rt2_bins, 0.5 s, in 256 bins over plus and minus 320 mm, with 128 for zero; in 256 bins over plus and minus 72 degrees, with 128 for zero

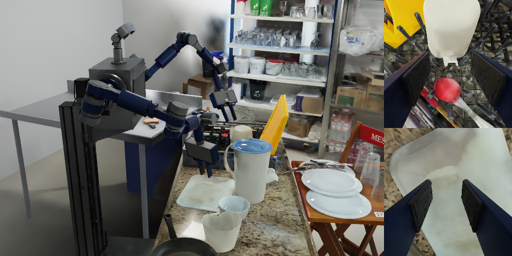R 407 -68 71, 15 21 -97, 83 -56 0, 36. L 511 487 154, 37 -47 -80, -77 -64 2, 50. Camera 521 -1774 918, -10 93 -34, 99 11 0

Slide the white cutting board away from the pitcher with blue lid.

0 128 128 122 128 128 128 147 128 128 128 128 128 128 106
